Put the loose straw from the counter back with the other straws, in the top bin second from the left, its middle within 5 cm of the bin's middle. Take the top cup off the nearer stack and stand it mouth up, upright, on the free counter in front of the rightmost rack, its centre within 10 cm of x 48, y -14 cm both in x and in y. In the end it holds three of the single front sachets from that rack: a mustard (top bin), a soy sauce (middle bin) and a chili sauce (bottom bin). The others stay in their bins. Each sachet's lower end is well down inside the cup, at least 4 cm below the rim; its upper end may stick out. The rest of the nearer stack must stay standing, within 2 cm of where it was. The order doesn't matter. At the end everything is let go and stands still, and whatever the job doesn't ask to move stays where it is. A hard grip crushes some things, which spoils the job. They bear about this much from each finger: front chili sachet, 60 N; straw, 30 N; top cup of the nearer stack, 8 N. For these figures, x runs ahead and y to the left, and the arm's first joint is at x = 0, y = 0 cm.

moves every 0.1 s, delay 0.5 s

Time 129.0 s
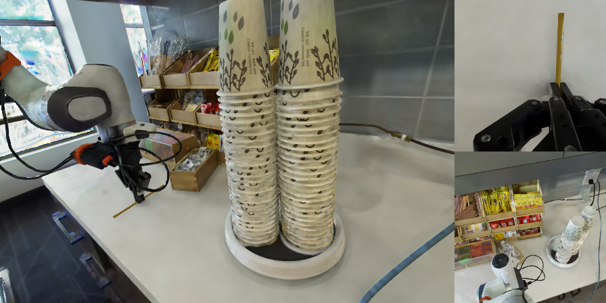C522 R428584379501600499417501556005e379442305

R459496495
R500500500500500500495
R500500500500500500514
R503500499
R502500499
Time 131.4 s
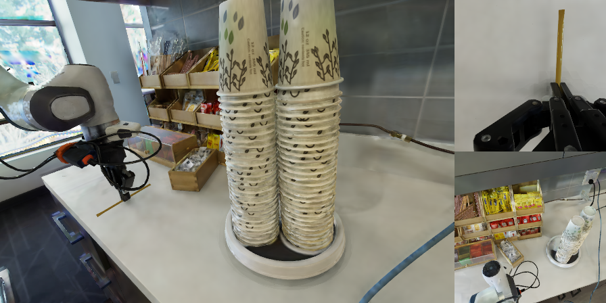C522 R419583381501600500418501558005e375442303

R495484493
R494485492
R494485492
R494485492501498500500
R494485492
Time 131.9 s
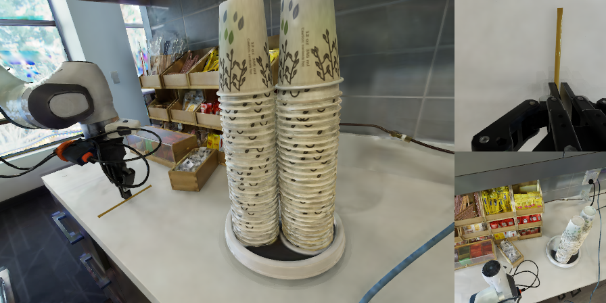C522 R420581382502600501418501558007e375441302

R493486492
R493486492
R493487493
R493488493
R494488495
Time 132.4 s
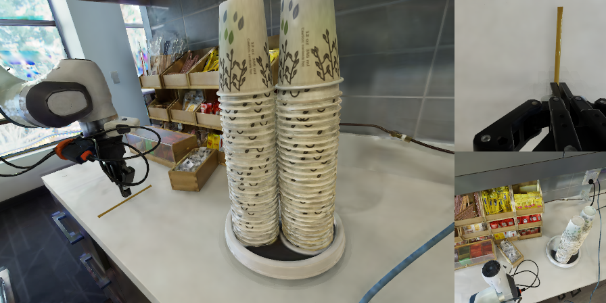C522 R420580382503600502418501558006e374441301

R495490497
R497493499
R498497500
hold
R501502501
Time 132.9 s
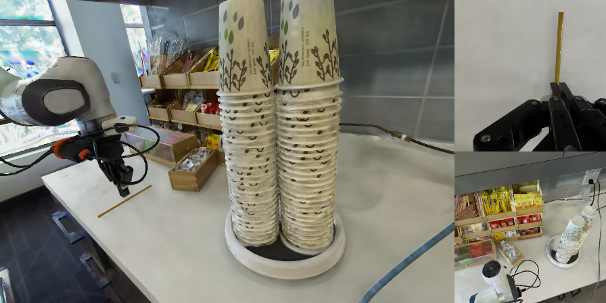C522 R419578380502600502418501557006e372441299

R501502502
R501502502
R501502502
R501502502
R501502502
